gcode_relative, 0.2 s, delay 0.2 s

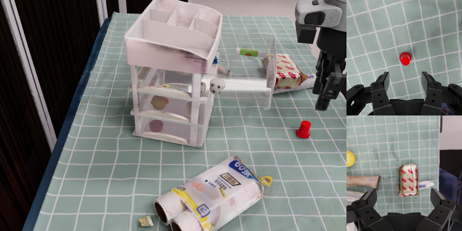R 339 -247 324, 4 -1 -100, -100 -1 -4, 85. L 304 64 113, -2 1 -100, -16 -99 -1, 51. Camera 570 629 497, 5 -77 -63, -100 -8 1

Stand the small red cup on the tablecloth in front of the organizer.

G4 P0
